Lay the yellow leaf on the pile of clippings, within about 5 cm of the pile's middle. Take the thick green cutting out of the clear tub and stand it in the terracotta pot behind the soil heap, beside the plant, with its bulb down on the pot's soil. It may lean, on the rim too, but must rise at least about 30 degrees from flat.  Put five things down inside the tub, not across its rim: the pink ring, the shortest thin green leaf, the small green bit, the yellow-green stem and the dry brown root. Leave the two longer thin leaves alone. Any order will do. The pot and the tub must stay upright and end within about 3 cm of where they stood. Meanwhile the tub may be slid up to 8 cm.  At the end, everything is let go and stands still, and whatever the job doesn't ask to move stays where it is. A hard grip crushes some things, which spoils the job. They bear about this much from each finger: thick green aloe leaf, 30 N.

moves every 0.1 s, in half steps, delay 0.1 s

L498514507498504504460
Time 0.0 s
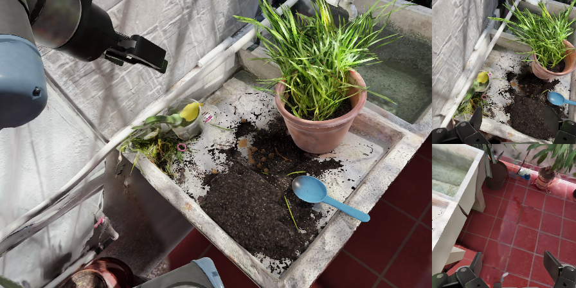C552 R615586272524588541589498454088 L453583359523587544589500454087

L499530514497508506460
L495568534492516515460
L494600551488524522490
L493638570484534530460
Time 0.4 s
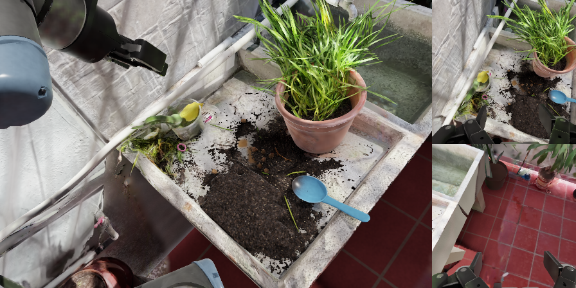C552 R615586272524588541589498454088 L453587362521588542587502451062

L491666583480542537460
L491686592478546541472
L491696597478550544472
L490702600478550544480
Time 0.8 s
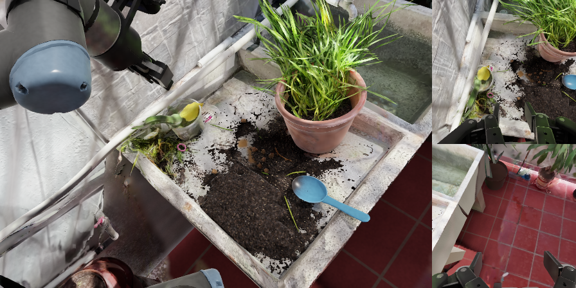C552 R615586272524588541589498454088 L452607372513594531576510436027

L490704600476552545492
L488706600476552545500
L486706598476552545500
L483698588483540534500
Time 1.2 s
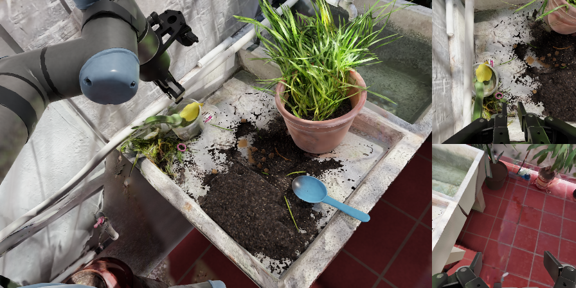C552 R615586272524588541589498454088 L450632384501598520558516420019

L480688580487528525500
L481654560492516515500
L482624546497508508500
L487582528
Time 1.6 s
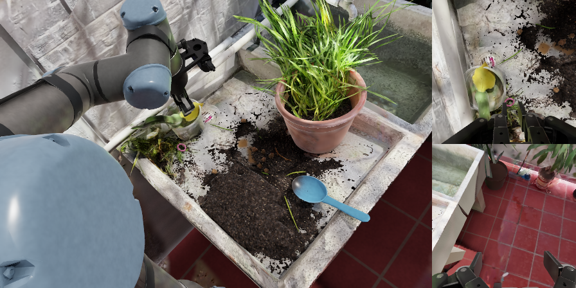C552 R615586272524588541589498454088 L448653393493599515547517413019

L491550517
L494528508
L496514504
L497508503
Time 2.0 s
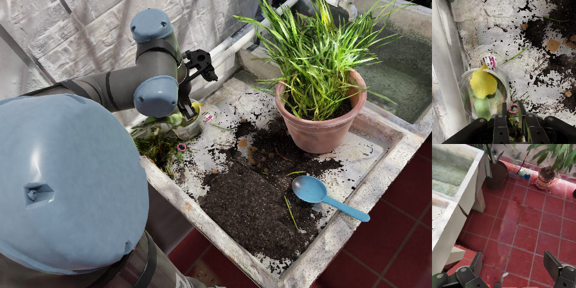C552 R615586272524588541589498454088 L447658395492598516546517413019

L497504500
hold
hold
hold
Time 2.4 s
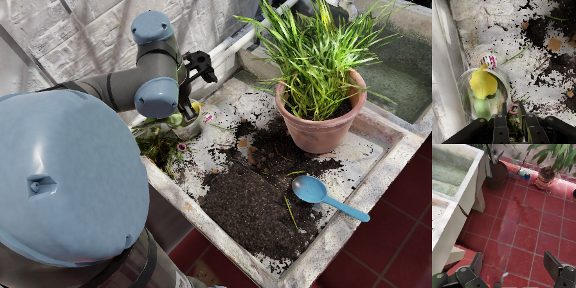C552 R615586272524588541589498454088 L447659395492598515546517413019

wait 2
L501506501
L500514503
L498538507499500499500
L497558511496500498500
L495568512
L495572512
L495564510
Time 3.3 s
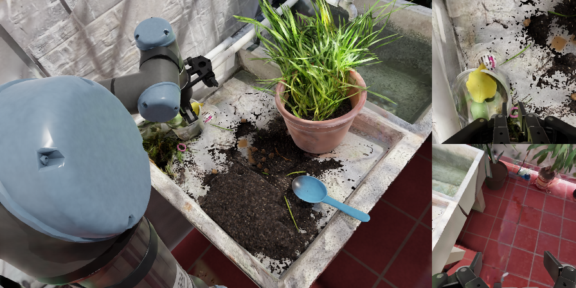C552 R615586272524588541589498454088 L446666396492599514546516413019

L497554508
L498538504
L500524503
L501514501
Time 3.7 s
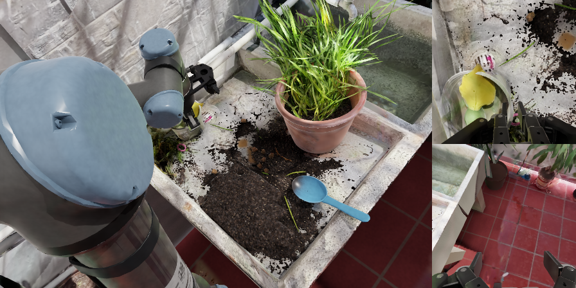C552 R615586272524588541589498454088 L446672397492599514546516413019

L501508501
L501504501
hold
hold
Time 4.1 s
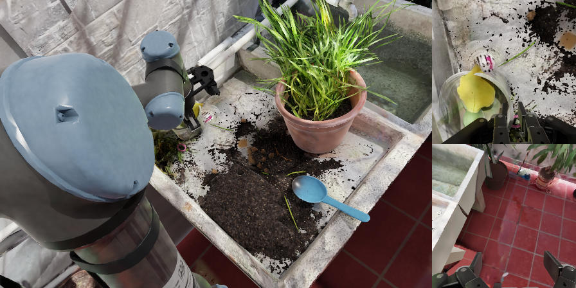C552 R615586272524588541589498454088 L446672397492599514546516413019

hold
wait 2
L500498500500500500480
L500498500500500500480
L500498500500500500480
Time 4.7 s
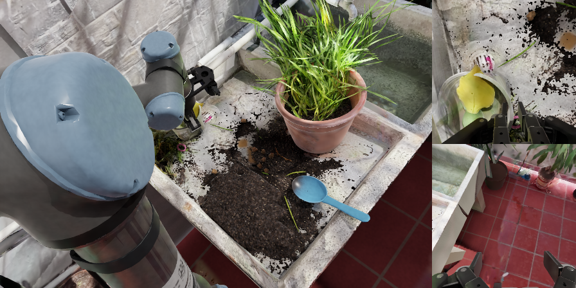C552 R615586272524588541589498454088 L446673397493599514546515413019

hold
L500498500500500500490
L500498500500500500495
L500498500500500500495
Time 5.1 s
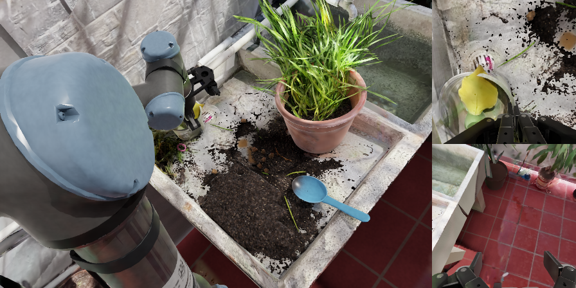C552 R615586272524588541589498454088 L446673397493599513546515413005

L500500500500500500495
L499500501
L499500501
hold
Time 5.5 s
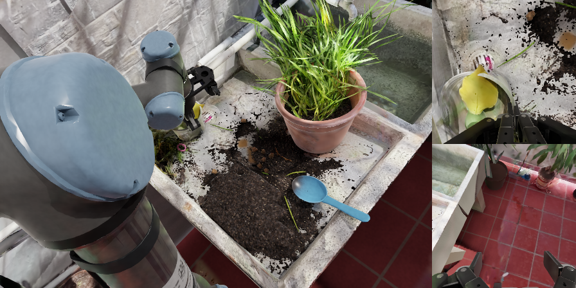C552 R615586272524588541589498454088 L446672397493599513546515413005

L503500497
L507500493
L515500484
L523500474
L532502463
L541500455
L546502453
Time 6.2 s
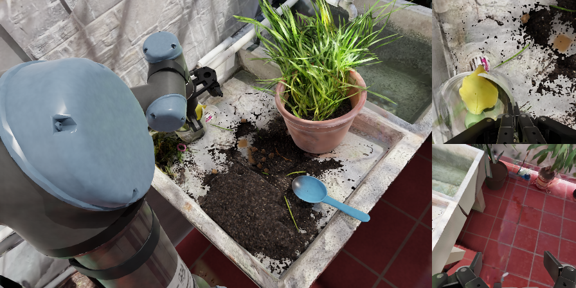C552 R615586272524588541589498454088 L449672394493599513546515413005

L552502450
L551502455
L549502459
L540502467
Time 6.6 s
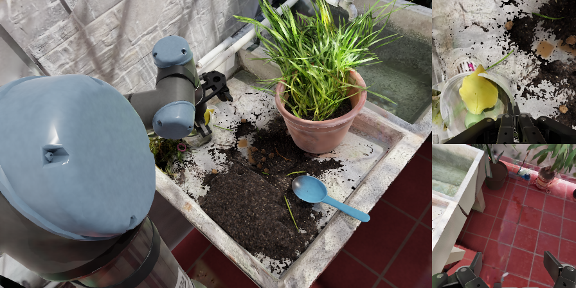C552 R615586272524588541589498454088 L455672389493599513546515413005

L530502473
L521502481
L512502486
L506502492
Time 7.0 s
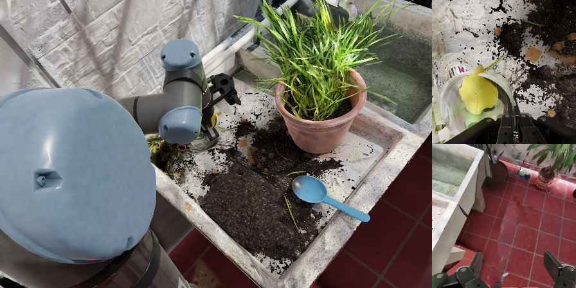C552 R615586272524588541589498454088 L458672386493599513546515413005

L503502494
L502502496
hold
hold
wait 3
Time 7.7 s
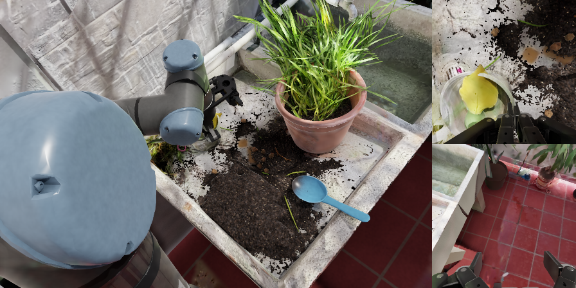C552 R615586272524588541589498454088 L459673386493599513546515413005

hold
L499500501501500499515
L499500501501500499515
L501484499501500499515
L503468497500500500515
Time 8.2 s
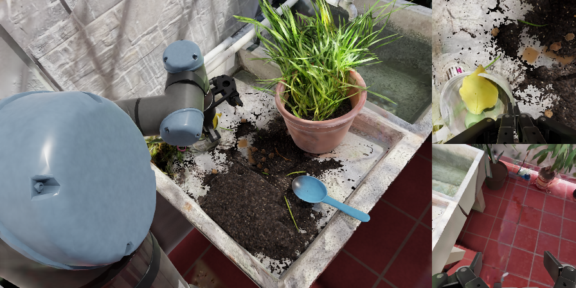C552 R615586272524588541589498454088 L458672386493599514546516413011

L496430493500500500508
L488396492500498500500
L460384498492466494500
L432384505486436488500
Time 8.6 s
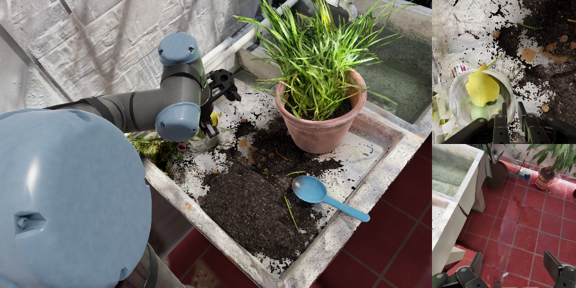C552 R615586272524588541589498454088 L458664385493599514547515413019

L414400512482414483500
L403418518480402481500
L414438515482414483500
L428454513485428486500
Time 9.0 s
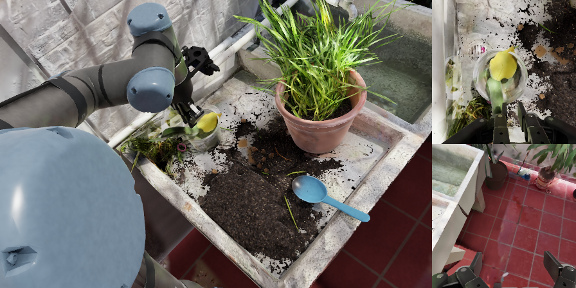C552 R615586272524588541589498454088 L447652387497600505575506434019

L451470509489452491500
L470482505495470494500
L484490503497484497500
L493496501499492499500
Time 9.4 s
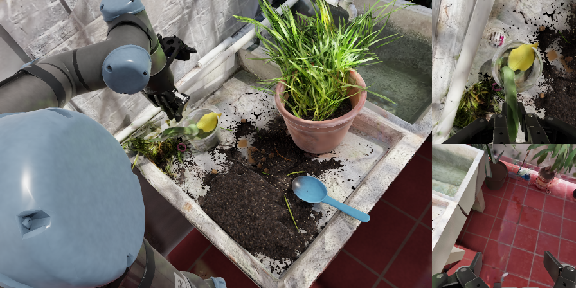C552 R615586272524588541589498454088 L442649388500600500586501450019

hold
hold
hold
hold
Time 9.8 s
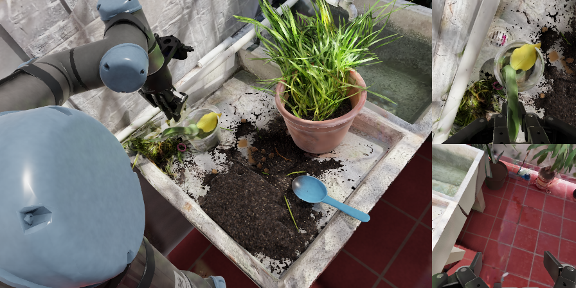C552 R615586272524588541589498454088 L441649388500600500587500451019

hold
hold
L501512501500500500526
L503522503500500500526
L507550505500502500526
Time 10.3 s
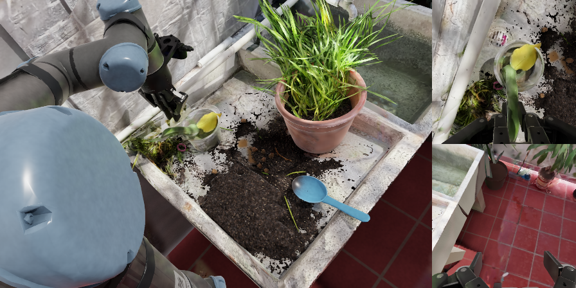C552 R615586272524588541589498454088 L441649388500600500587500451019

L510576505500502500526
L511590503500502500516
L511598503
L507586502
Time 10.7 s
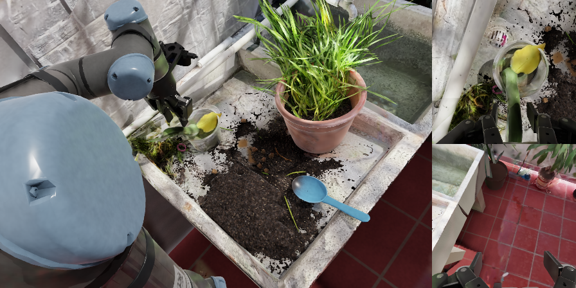C552 R615586272524588541589498454088 L442657389500600500587500451045

L506574500
L504552499
L503534497
L501520499
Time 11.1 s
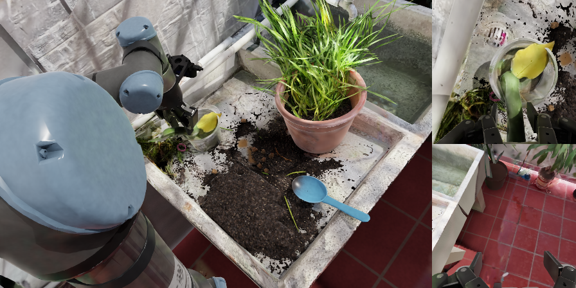C552 R615586272524588541589498454088 L443665389500600500587500451045

L501510499
L501506499
hold
hold
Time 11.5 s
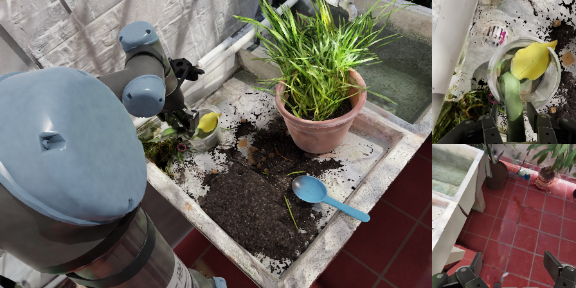C552 R615586272524588541589498454088 L443667389500600500587500451045

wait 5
L499496501
L499496501
hold
hold
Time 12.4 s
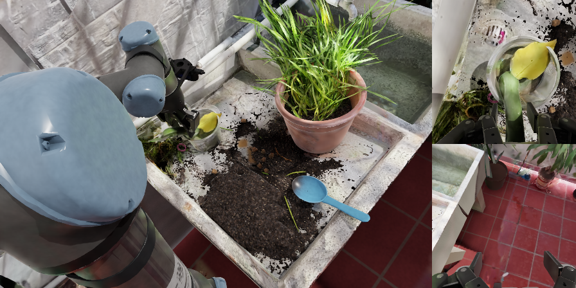C552 R615586272524588541589498454088 L443666389500600500587500451045

hold
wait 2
L500502500500500500467
L500502500500500500467
L500502500500500500467
